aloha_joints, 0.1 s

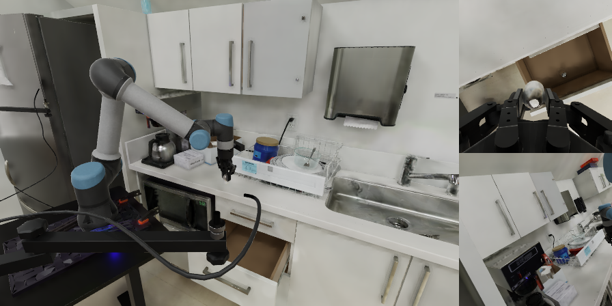R joints -221 -73 108 -126 -86 -33, 515 -244 135, 7 4 -100, -14 -99 -5, 30. Camera -196 -978 657, 66 66 -37, 71 -71 0
[-3.856, -1.282, 1.892, -2.206, -1.496, -0.568, 0.35]

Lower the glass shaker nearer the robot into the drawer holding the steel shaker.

[-3.952, -1.196, 1.835, -2.208, -1.531, -0.666, 0.00]
